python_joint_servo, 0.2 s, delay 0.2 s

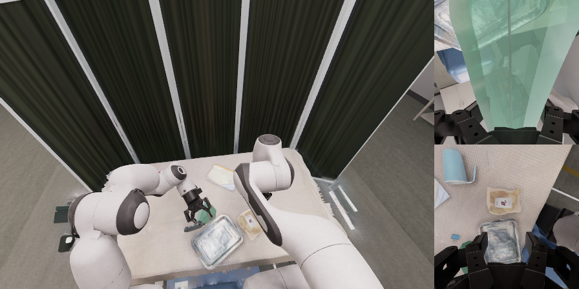R joints 5 -39 -4 -146 -2 104 25, 331 -248 356, -5 2 -100, -92 -39 4, 53. L joints 2 23 -18 -121 -35 86 -48, 308 -1 189, -83 -43 -35, 29 -87 39, 62. Camera -50 -62 1107, 68 -4 -73, -10 -99 -4
right.servo_j([0.093, -0.684, -0.075, -2.544, -0.033, 1.810, 0.433])
right.gripper.move(0.053)
left.servo_j([0.039, 0.405, -0.306, -2.118, -0.611, 1.495, -0.843])
left.gripper.move(0.062)

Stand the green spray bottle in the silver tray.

left.servo_j([0.019, 0.510, -0.311, -2.085, -0.702, 1.368, -1.038])
left.gripper.move(0.022)
